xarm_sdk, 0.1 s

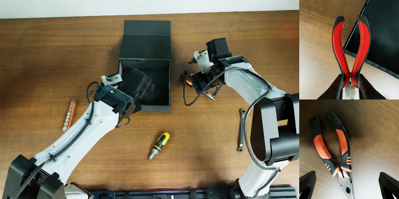R 410 -176 51, 27 11 -96, 41 -91 1, 78. L 293 120 135, 34 14 -93, 39 -92 0, 21. Camera 28 29 896, 35 0 -94, -3 -100 -1
right.set_servo_cartesian([410.0, -176.4, 51.3, 179.2, -16.8, 24.4])
right.set_gripper_position(687)
left.set_servo_cartesian([292.5, 120.4, 134.9, 179.8, -21.4, 23.1])
left.set_gripper_position(181)

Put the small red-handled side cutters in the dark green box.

right.set_servo_cartesian([418.4, -159.8, 74.7, 179.0, -20.1, 44.7])
right.set_gripper_position(682)
left.set_servo_cartesian([346.6, 53.0, 139.3, 180.2, -21.8, 2.5])
left.set_gripper_position(0)
